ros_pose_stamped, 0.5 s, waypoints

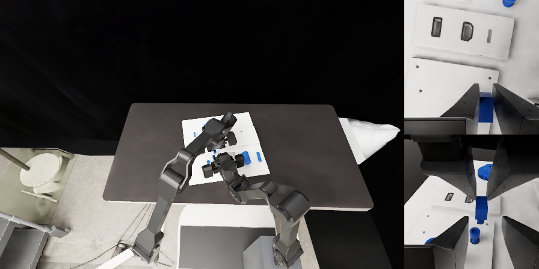R 387 -10 79, 88 32 -35, 34 -94 1, 27. L 436 9 76, 28 9 -96, 32 -95 0, 9. Camera -95 24 945, 57 4 -82, 3 -100 -3
right_pose: {position: {x: 0.3868, y: -0.0104, z: 0.0789}, orientation: {x: -0.810, y: -0.144, z: -0.560, w: 0.096}}
right_gripper: {position: 0.0275}
left_pose: {position: {x: 0.4361, y: 0.0092, z: 0.0762}, orientation: {x: -0.976, y: -0.160, z: -0.145, w: 0.023}}
left_gripper: {position: 0.0093}

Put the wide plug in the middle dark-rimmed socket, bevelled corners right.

right_pose: {position: {x: 0.3725, y: -0.0599, z: 0.0866}, orientation: {x: -0.832, y: -0.238, z: -0.498, w: 0.054}}
right_gripper: {position: 0.0684}
left_pose: {position: {x: 0.4549, y: 0.0209, z: 0.0771}, orientation: {x: -0.979, y: -0.142, z: -0.146, w: 0.021}}
left_gripper: {position: 0.0054}
